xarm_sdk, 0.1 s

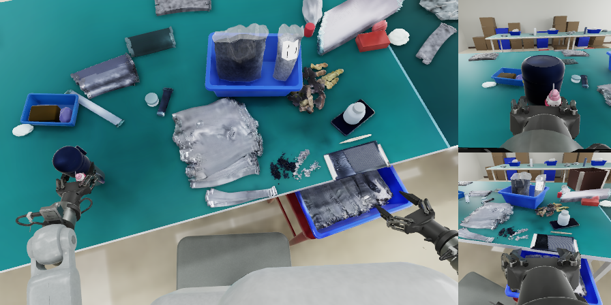R 286 -453 174, 74 32 -59, 39 -92 -1, 89. L 449 477 140, 90 9 -43, 11 -99 0, 70. Camera 116 24 1035, 37 -2 -93, -5 -100 0
right.set_servo_cartesian([286.5, -453.3, 174.4, -179.0, -53.5, 22.2])
right.set_gripper_position(850)
left.set_servo_cartesian([449.2, 476.6, 139.6, 179.5, -64.7, 6.5])
left.set_gripper_position(664)

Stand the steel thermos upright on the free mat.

left.set_servo_cartesian([458.7, 436.4, 140.2, 180.0, -64.9, 6.5])
left.set_gripper_position(277)
